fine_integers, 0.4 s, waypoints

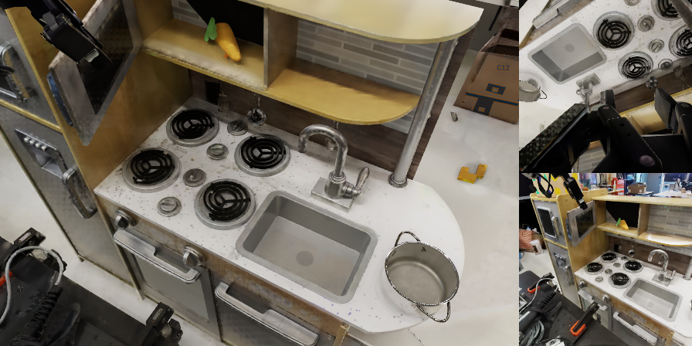R 530 85 497, 35 -23 -91, 48 87 -4, 43. Camera 220 -361 832, 56 34 -76, 52 -85 0
52969,8491,49687,6702,26377,-1997,4339

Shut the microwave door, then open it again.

49452,13021,50633,10569,25981,-1848,4414
